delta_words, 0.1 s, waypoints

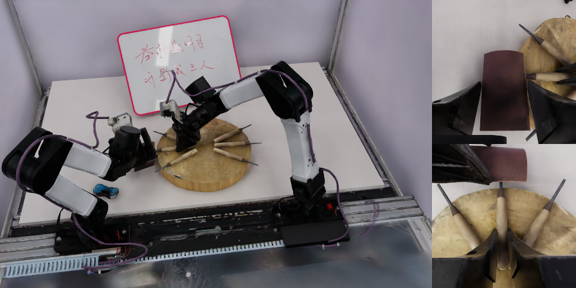R -122 977 1012, -76 64 -11, -13 2 99, 15. L -231 976 980, 5 45 89, 94 -34 11, 66. Camera 1041, 0 69 72, 100 0 0

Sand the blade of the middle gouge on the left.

R right 15 down 23 near 10 tipnear 2 tipright 5 close 15 L right 1 up 3 near 14 tipnear 3 close 20
